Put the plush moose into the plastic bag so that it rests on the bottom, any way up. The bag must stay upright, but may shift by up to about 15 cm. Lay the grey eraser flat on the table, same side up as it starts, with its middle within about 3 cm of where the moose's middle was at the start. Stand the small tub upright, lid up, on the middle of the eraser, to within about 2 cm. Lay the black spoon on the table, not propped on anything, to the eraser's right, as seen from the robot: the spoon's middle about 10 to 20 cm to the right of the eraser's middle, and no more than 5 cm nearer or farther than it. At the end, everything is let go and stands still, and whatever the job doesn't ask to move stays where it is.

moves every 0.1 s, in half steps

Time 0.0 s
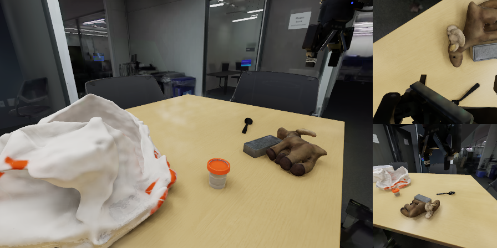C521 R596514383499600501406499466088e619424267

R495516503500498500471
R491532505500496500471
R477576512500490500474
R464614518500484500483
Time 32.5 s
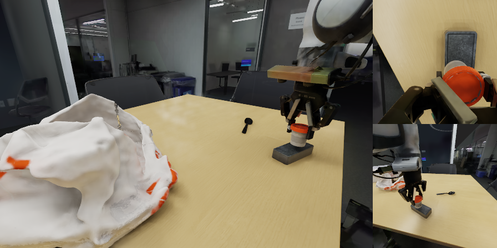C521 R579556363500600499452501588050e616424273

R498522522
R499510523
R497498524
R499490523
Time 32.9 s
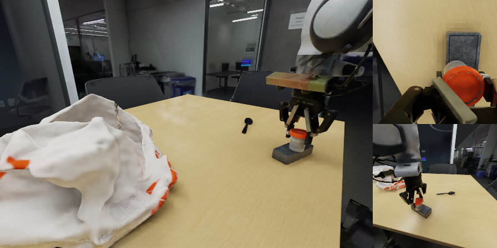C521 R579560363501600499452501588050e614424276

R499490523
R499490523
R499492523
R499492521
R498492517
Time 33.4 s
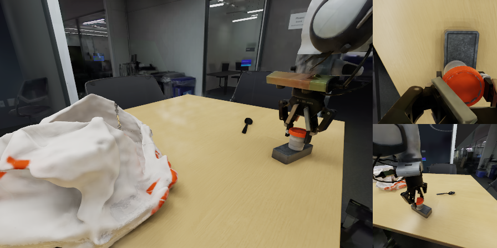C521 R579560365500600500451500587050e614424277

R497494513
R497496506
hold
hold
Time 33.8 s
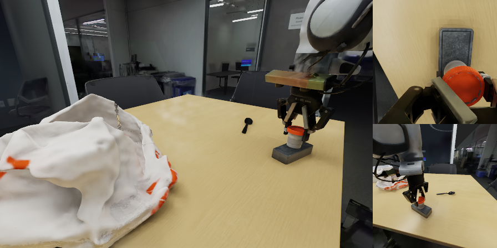C521 R579559367500600500450500587050e614424277

R500498496
R500498496
R500498496
R500498496
R500498496
R500498496
R500498496
R500498496
R500498496500500500522
R500498496500502500522
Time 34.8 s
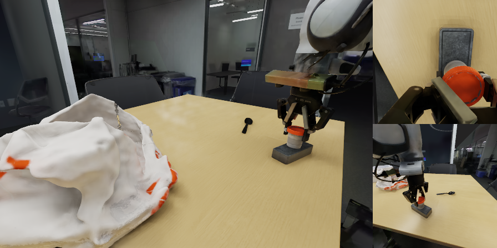C521 R579559367500600500450500587054e614424277

R500496496500502500522
R500496496500502500515
R500482496500502500507
R498468496
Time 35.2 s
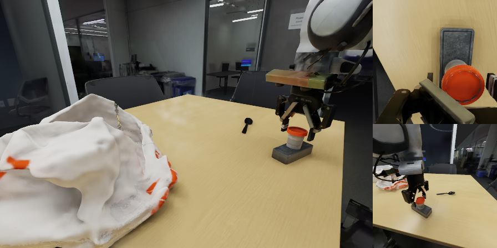C521 R579558366500600500450500587072e614424276

R497442499
R497418504
R490426523500494500465
R485442541500488500465
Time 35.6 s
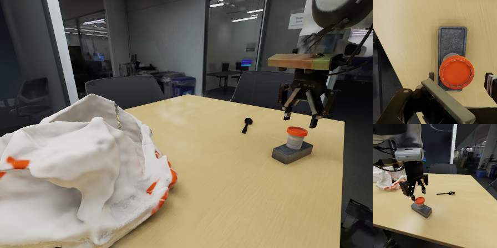C521 R579548367500600500449500586064e617424272

R474478581500474500468
R464508613500464500477
R455532647497456499486
R447548672496450497495
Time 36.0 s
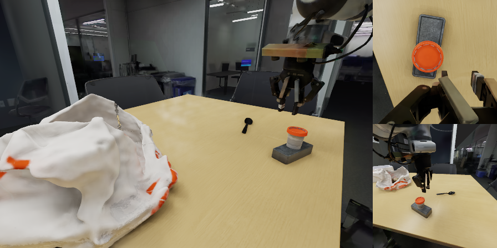C521 R575544381499600502435498576036e613424280

R443556690496448497500
R438560699496446497500
R442562688496448497500
R448564673495452496500
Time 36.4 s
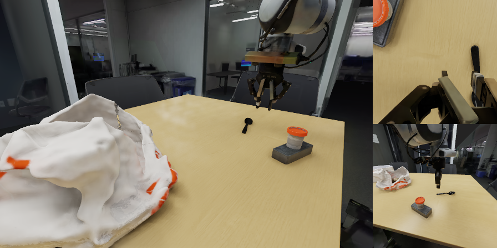C521 R568549405498600501418498557036e603430302

R460576636495464496500
R471586605496472497500
R483582567496482497500
R490572541499490498500
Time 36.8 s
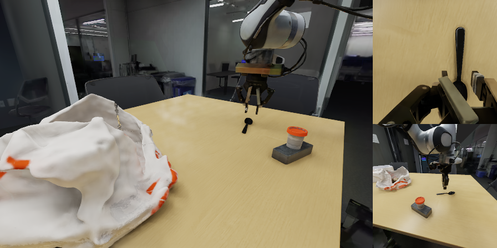C521 R564558418500600499411500545036e596438316

R491550527
R490530521
R490520519
R491518518
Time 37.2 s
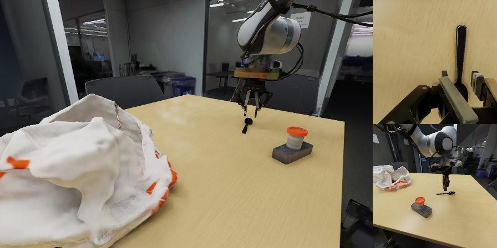C521 R564561419501600499410501544036e595440318

R492520515
R492520515
R493520513
R495516512
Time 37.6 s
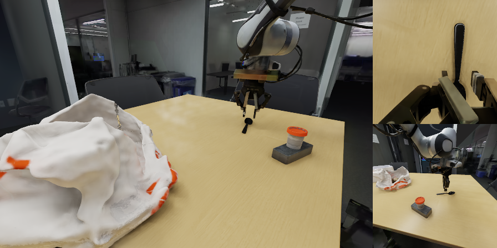C521 R564562420500600500410500544036e595440319

R497510508
R500502504
hold
R500496500
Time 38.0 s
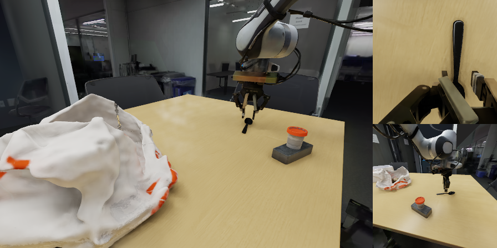C521 R563563422500600500410500544036e594441320

R499496498
R500498496
R500498496
R502498495
R502498495
R502498495
R502498495
R501512497
R499528498
R499542498
